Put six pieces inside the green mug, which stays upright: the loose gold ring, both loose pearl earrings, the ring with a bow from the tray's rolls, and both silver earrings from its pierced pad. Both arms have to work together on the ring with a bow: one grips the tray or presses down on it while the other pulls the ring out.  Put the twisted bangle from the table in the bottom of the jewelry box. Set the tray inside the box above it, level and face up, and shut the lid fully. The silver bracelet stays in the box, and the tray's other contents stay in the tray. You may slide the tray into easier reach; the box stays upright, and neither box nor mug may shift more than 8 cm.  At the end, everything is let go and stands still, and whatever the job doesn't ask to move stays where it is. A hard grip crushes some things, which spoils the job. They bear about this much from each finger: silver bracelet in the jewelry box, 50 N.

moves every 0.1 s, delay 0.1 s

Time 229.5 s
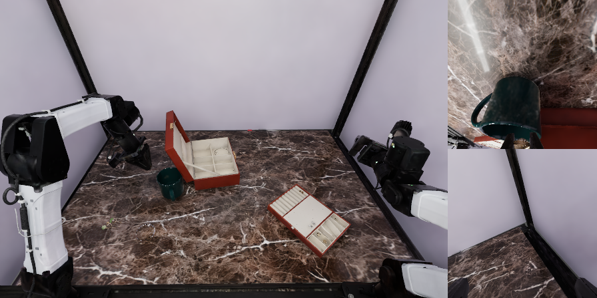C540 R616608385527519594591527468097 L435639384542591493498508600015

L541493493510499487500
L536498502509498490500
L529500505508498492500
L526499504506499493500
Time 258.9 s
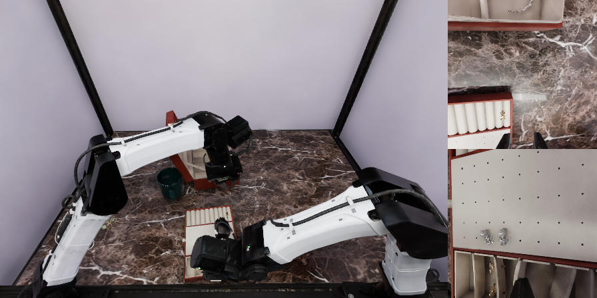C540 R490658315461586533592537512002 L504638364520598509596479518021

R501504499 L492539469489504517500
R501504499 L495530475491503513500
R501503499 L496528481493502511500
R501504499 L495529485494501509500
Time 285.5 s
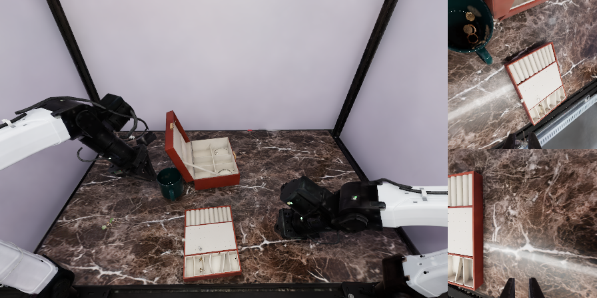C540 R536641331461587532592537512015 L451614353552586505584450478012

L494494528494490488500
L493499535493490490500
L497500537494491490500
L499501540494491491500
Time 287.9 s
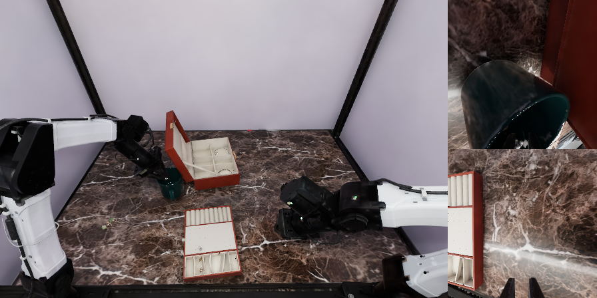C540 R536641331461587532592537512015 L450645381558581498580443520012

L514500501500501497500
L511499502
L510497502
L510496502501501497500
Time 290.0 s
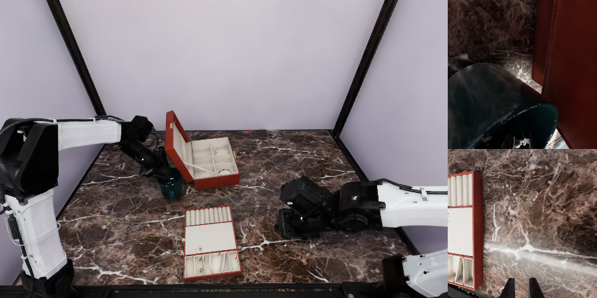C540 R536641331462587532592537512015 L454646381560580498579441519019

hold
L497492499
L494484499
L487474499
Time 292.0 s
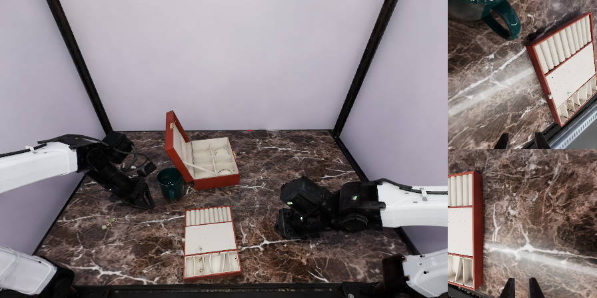C540 R536641331462587532592537512015 L448638343548587495583452472024

L521514482507507516500
L523512485506506516500
L527512488506506516500
L529509494506505517500
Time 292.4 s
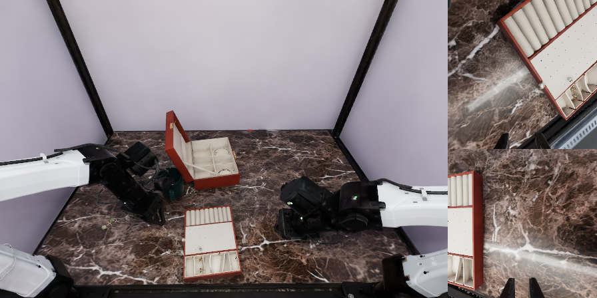C540 R536641331462587532592537512015 L456641334536593492583464457024

L529507496507504516500
L530507493506505516500
L527508491506505518500
L524507490505505518500
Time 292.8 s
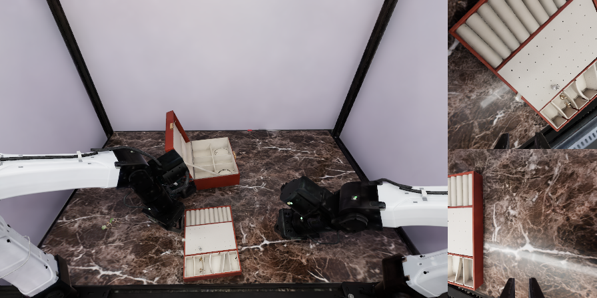C540 R536641331462587532592537512015 L469643331524597492581476447024

L522510491505505517500
L515512492505504516500
L510512495505503515500
L507511496505502513500
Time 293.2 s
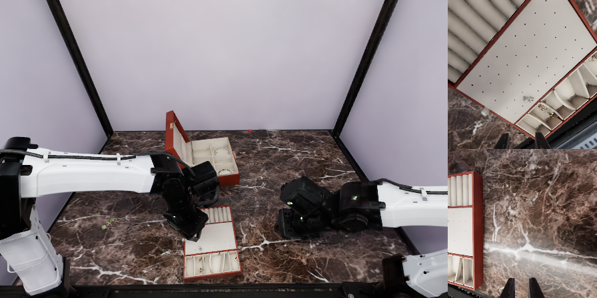C540 R536641331462587532592537512015 L480646326512599493578486439024

L503507499505501511500
L497508501504500509500
L494509503504500507500
L492511504504499506500
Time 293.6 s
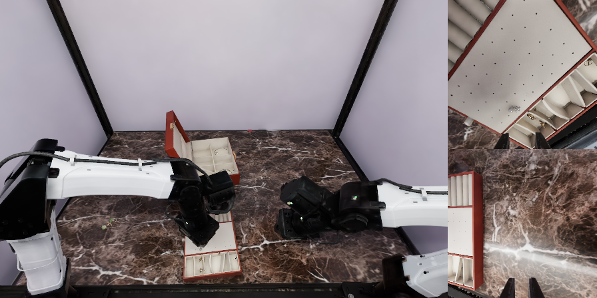C540 R536641331462587532592537512015 L485649324505600494577492437024

L492512504504499506500
L493513503503499506500
L493515503503500505500
L494515503503500505500
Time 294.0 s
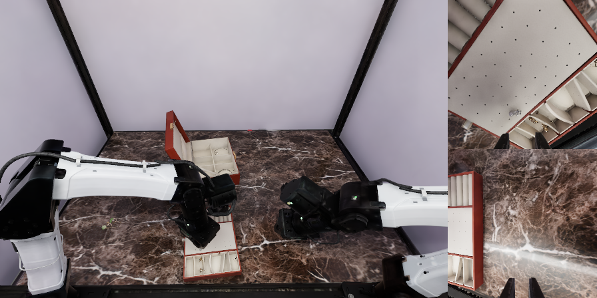C540 R536641331462587532592537512015 L484651324503600494577494437024

L493511503504500504500
L492510502503500504500
L491508502503500504500
L490508503503499505500
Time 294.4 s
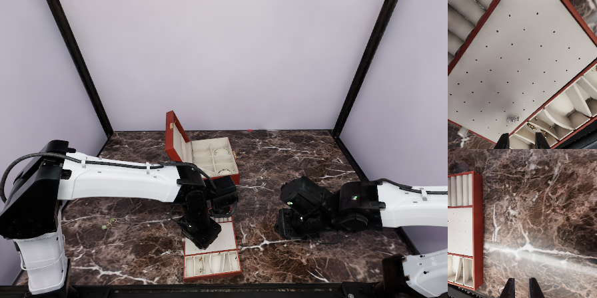C540 R536641331462587532592537512015 L485652324503600494577493436024

L489508502503499505500
L489508502503499505500
L490507502503499504500
L494504502502500503500
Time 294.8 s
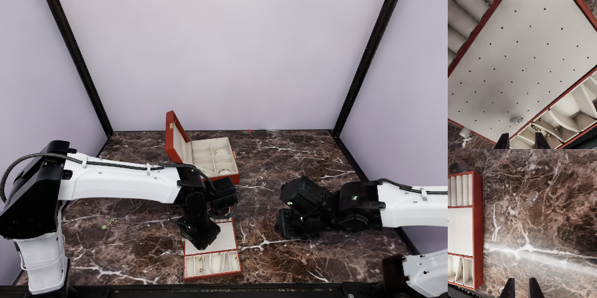C540 R536641331462587532592537512015 L484653324501600495577496437024

L498501502
hold
hold
hold
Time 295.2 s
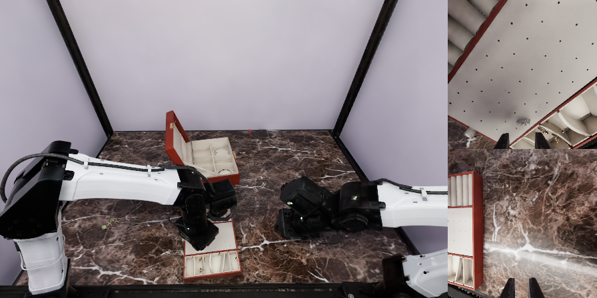C540 R536641331462587532592537512015 L482654325499600497577499437024

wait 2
L501502500
L501505500
L501505500
L502507500
L502509500
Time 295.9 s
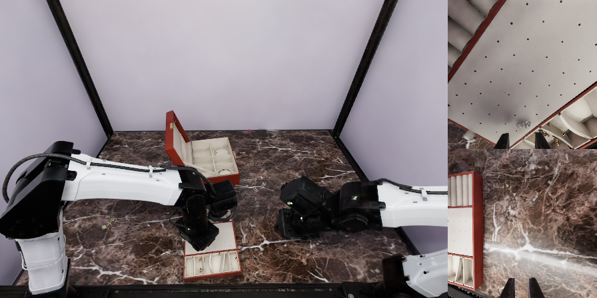C540 R536641331462587532592537512015 L483655325499600497577499437024

L501509500
L500511500
L499511499
L499510500
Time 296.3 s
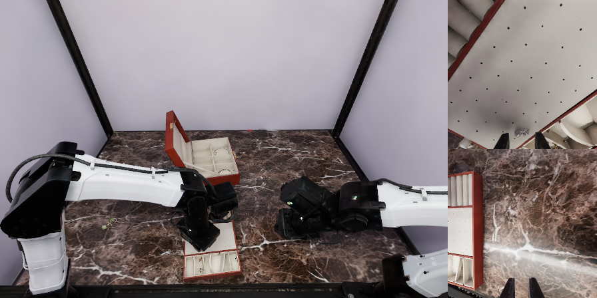C540 R536641331462587532592537512015 L483657325499600497577499437024

L499508500
L499505499
L499504500
L498503499
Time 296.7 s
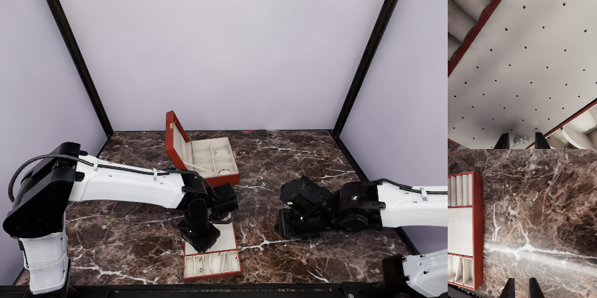C540 R536641331462587532592537512015 L483658325499600497577499437024

L498502499500500500495
L499501500500500500495
L500500500500500500492
L500500500500500500492
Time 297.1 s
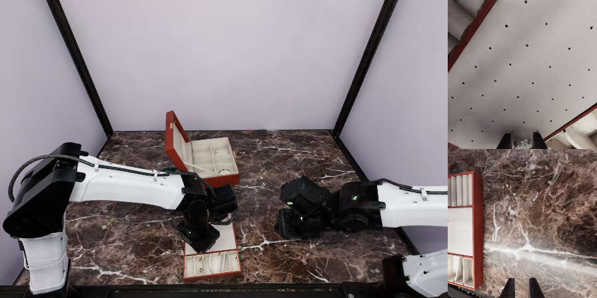C540 R536641331462587532592537512015 L483659325499600497577499437019

L500500500500500500492
L500500500500500500494
L500500500500500500495
L500500500500500500495
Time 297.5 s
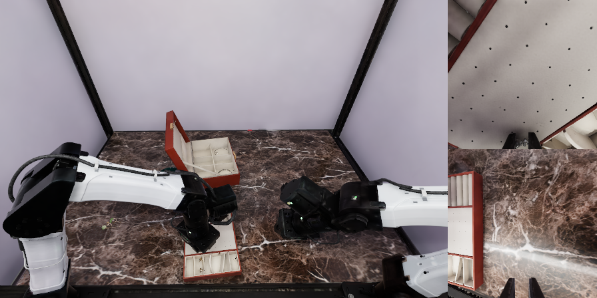C540 R536641331462587532592537512015 L483659325499600497577499437012

L500500500500500500495
L500500500500500500506
hold
hold
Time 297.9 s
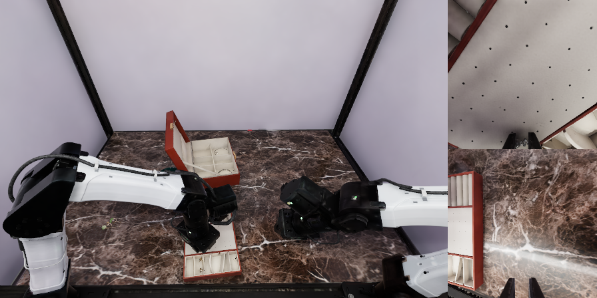C540 R536641331462587532592537512015 L483659325499600497577499437012

hold
L499491500
L500482500
L500473500
L501464501
L497454506501497495500
L492447512502494490500
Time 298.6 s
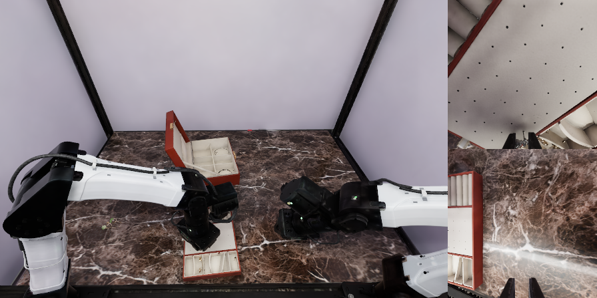C540 R536641331462587532592537512015 L483656325498600496577499437012

L491452512502493490500
L488450517502490487500
L484455519501489486500
L484461517501489486500
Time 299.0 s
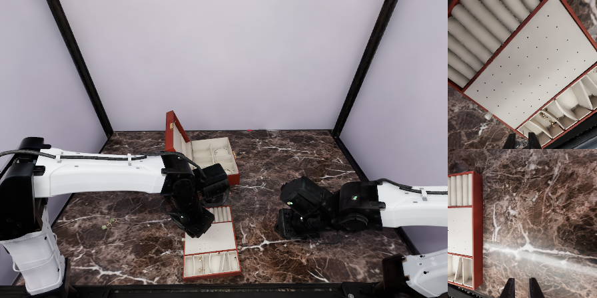C540 R536641331462587532592537512015 L481644329507600500580494441012

L482458518501488484500
L484456518501488482500
L488460517501489483500
L488459519502488482500
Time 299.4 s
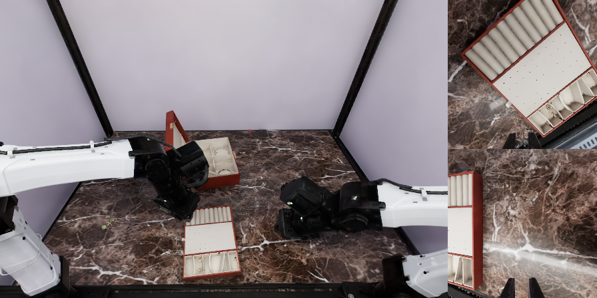C540 R536641331462587532592537512015 L475633335519598503585485450012

L489458519502488481500
L491462517501489482500
L488461522502487481500
L487461524502487480500
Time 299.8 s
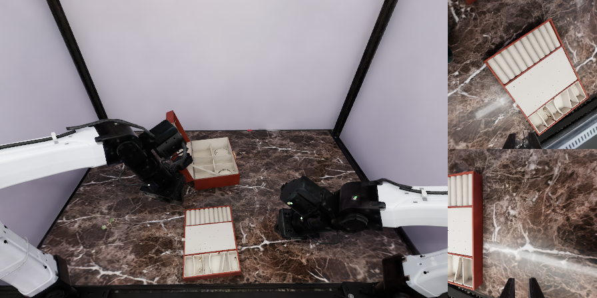C540 R536641331462587532592537512015 L470624341532594509588474460012

L489466522502488482500
L486471526502487482500
L485476529501487482500
L485481528501488483500
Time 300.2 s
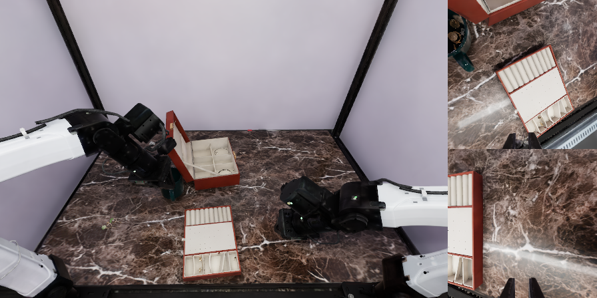C540 R536641331462587532592537512015 L464617349542590515589463472012

R493501498 L484489532501487484500
R486502495501501500500 L486495531501489486500
R480503494 L484500534500489486500
R480500496 L490497528501492488500
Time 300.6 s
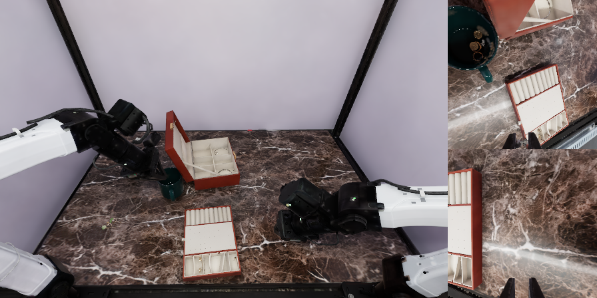C540 R535642329463587531593535512015 L456618358547586520588455487012

R472496498504503503500 L491503528501493490500
R464493498506504505500 L493510528500494491500
R456494495506503505500 L488518532498492492500
R463495497505504505500 L489514529499493493500
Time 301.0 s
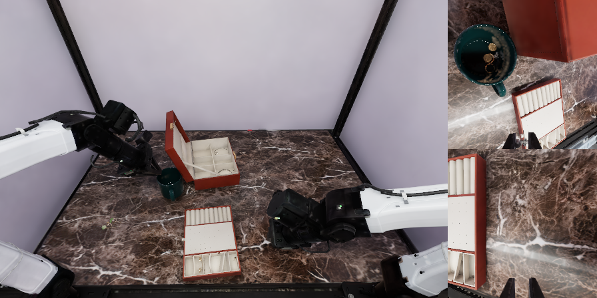C540 R529645326464588532593533513015 L450622365550584523586450497012

R461494498505505505500 L493514529500493493500
R458494497506505505500 L497515530501494493500
R452495493506504505500 L496519533501493493500
R449497491507504505500 L501522531501494494500
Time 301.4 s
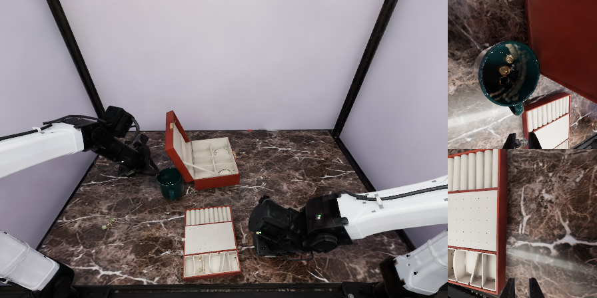C540 R519645323464587535593534513015 L446629372549584524585448506012

R450498491507505505500 L509519527502496494500
R452497492507506504500 L516513522504498494500
R455500494506505504500 L518509520504499494500
R462502496505505504500 L518507516504500495500
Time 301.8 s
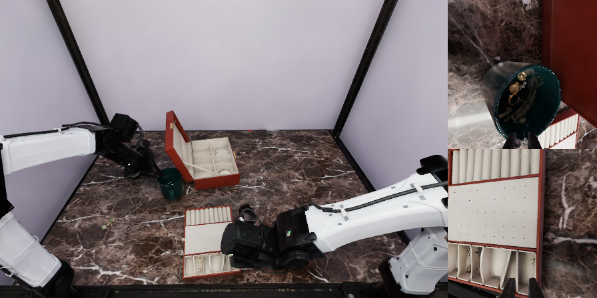C540 R505647318463584539593534514015 L445638378549584524584448512012

R470504498505504503500 L517504514504500495500
R474504498504504502500 L515502512504500496500
R477501498504503502500 L512501510504500496500
R481501499503503503500 L511501510503500497500
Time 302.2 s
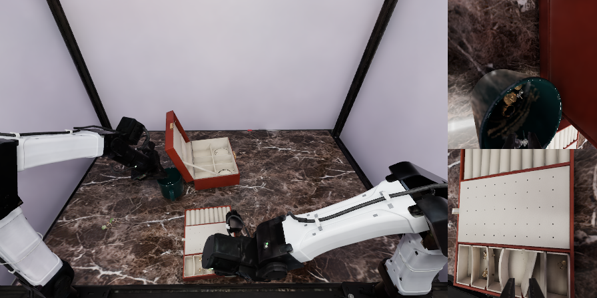C540 R497650316463583541593535513015 L449642380550583525584446511012

R487503501503502502500 L510502509503500497500
R491505502503502501500 L510502509503500497500
R490506502503502501500 L510501509503500497500
R489506501503501502500 L510501509503500498500
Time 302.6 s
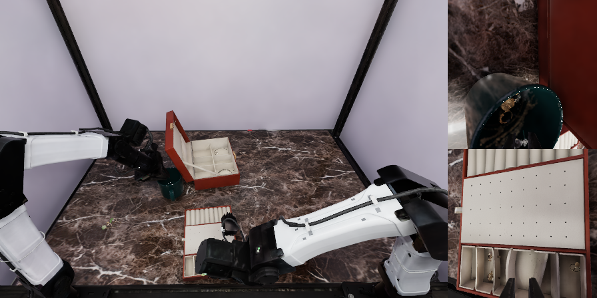C540 R495652315464583542593534512015 L450644381551582525583446511012

R487505501502501502500 L510502509503500498500
R488502501502501502500 L508500508503500498500
R490500501502501502500 L506498508503500498500
R491498501502501502500 L505496508503499498500
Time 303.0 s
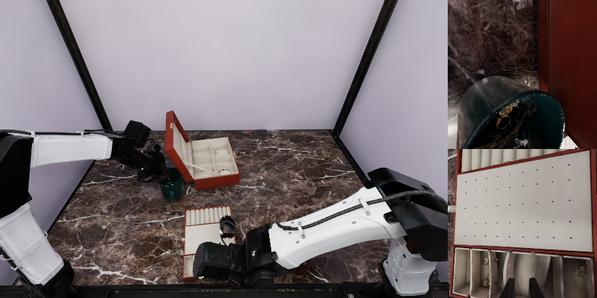C540 R494654315465583543593534512015 L452646382551582525583446510012

R492496501502501503500 L504495507503499498500
R492497501502501502500 L504496506503499498500
R492497501502501502500 L504495506503500498500
R493497501 L504496505
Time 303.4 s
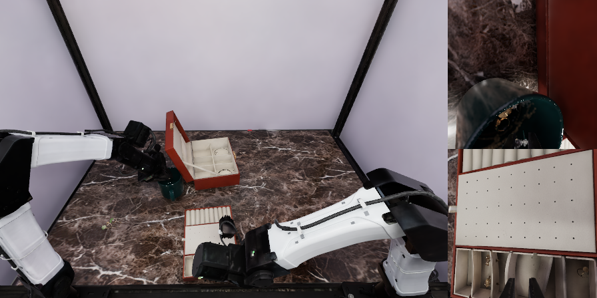C540 R493654315464583543593534511015 L452646383551582526583445510012

R496498501 L503497503
L502498502
L501498501
hold
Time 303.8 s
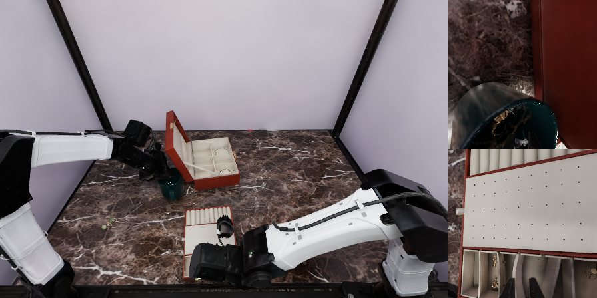C540 R492653316463582544593535511015 L453645384552581528582444509012

hold
hold
L500499500499500500514
L500499500499500500508
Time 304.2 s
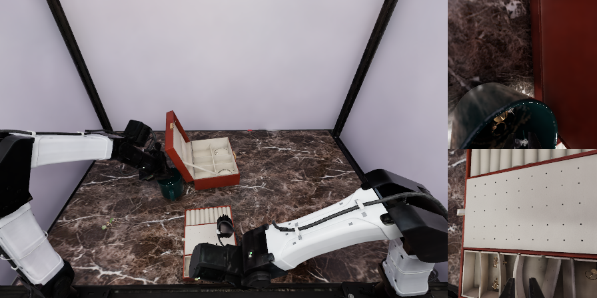C540 R491653316463582545593535511015 L453645384552581528582444509013

L500499500499500500505
L500498500
L499490499
L497482498
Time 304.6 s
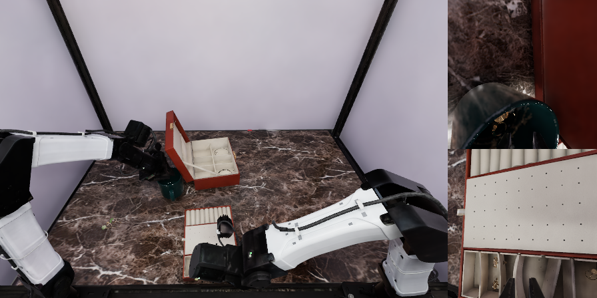C540 R491653316463582545593535511015 L453645384552581527582444510021

L492474495
L486468492
L482461486504502500500
L479453483509503501500
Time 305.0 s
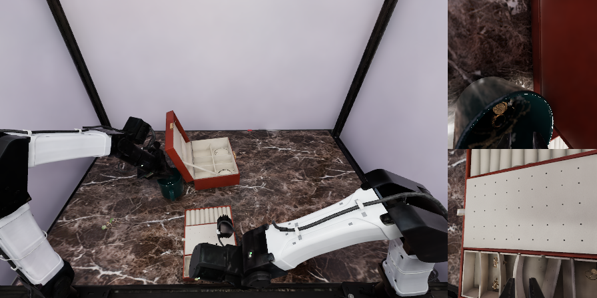C540 R491653316463582545593535511015 L452642382551582525583445511021

R499504500 L485455482516507504508
R497508500 L492463481520509506508
R495511500500500501500 L496478481521511509512
R494512500 L499491481521511512507
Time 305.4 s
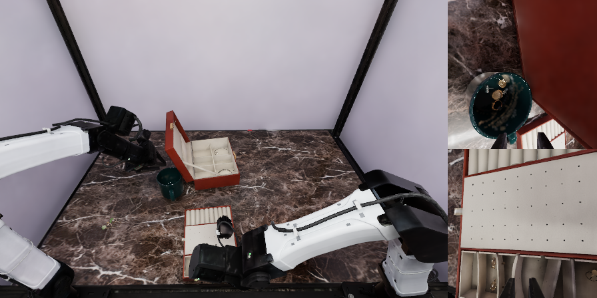C540 R491655316464582545593535511015 L448628378552578534583445500029

R493510500501501503500 L502493486523511512510
R493510501 L503489490526510512506
R495508501 L505484492528509512509
R498505501 L507481493529509512505
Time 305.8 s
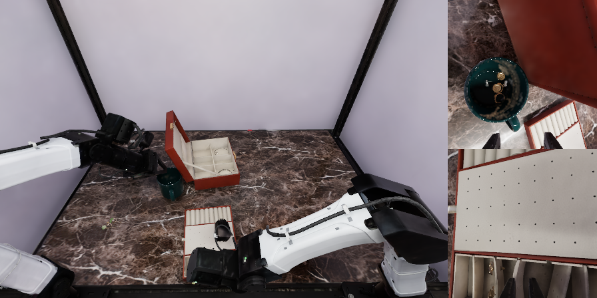C540 R490658316463582545593536511015 L450627372549577540587455482040

L512480491529508513505
L515481490528507514500
R501500501500501500485 L516482490526506514500
R501500500500501500485 L513483493523503512500
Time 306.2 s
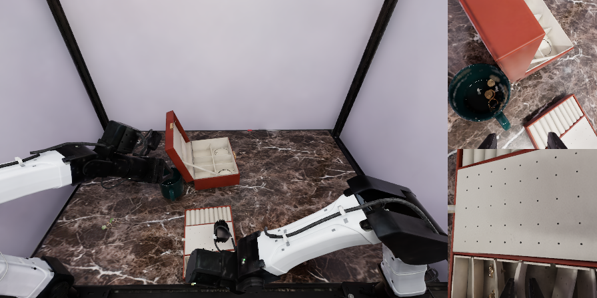C540 R489659316463581545593536511011 L457623366547572551587470462045

R501500500500500500494 L507485497520501510500
L502487500517499508500
R501499501 L500488501515498507500
R501498501 L500489501513498506500
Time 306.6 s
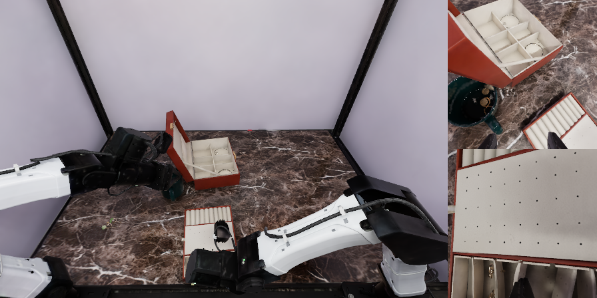C540 R489659316463581545592537511002 L463620362544569558587484453045

R501497501 L500490500512498505500
R501496501 L500490500511499504500
R501495500 L500489501511499504500
R501494501 L500489501511499504500
